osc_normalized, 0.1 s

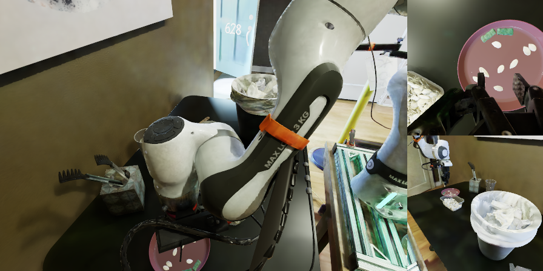R 505 348 128, -3 -1 -100, 78 63 -3, 40. Camera 352 564 655, 32 -72 -61, -93 -38 -3

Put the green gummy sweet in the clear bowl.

[-0.019, 0.041, -0.021, 0.000, 0.000, 0.000, 0.12]
